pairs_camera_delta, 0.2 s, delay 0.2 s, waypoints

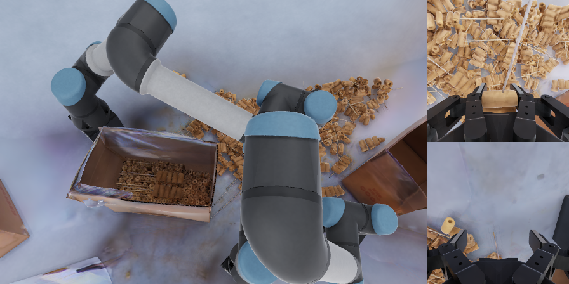R 341 279 976, -32 28 90, -71 55 -43, 85. L 316 -49 960, 20 14 97, 94 -31 -15, 35. Camera 1107, 0 -42 -91

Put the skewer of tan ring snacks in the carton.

R: position x=-3 y=+3 z=+1 rotation rx=+0.0 ry=-0.7 rz=-0.3 grip=-1 | L: grip=-1
